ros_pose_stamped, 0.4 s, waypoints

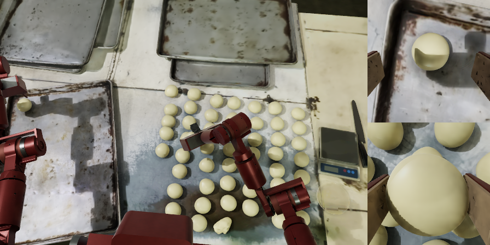R 497 -50 82, 35 28 -89, 54 -84 -5, 53. L 599 685 94, 25 13 -96, 43 -90 -1, 74. Camera 22 -39 1114, 46 3 -89, 9 -100 2
right_pose: {position: {x: 0.4966, y: -0.0503, z: 0.0817}, orientation: {x: -0.936, y: -0.268, z: -0.212, w: 0.088}}
right_gripper: {position: 0.0529}
left_pose: {position: {x: 0.5994, y: 0.6851, z: 0.0939}, orientation: {x: -0.966, y: -0.218, z: -0.136, w: 0.034}}
left_gripper: {position: 0.0738}

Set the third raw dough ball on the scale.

right_pose: {position: {x: 0.5873, y: -0.2983, z: 0.0758}, orientation: {x: -0.973, y: -0.048, z: -0.221, w: 0.040}}
right_gripper: {position: 0.0503}
left_pose: {position: {x: 0.5993, y: 0.6853, z: 0.0939}, orientation: {x: -0.966, y: -0.216, z: -0.135, w: 0.033}}
left_gripper: {position: 0.0740}
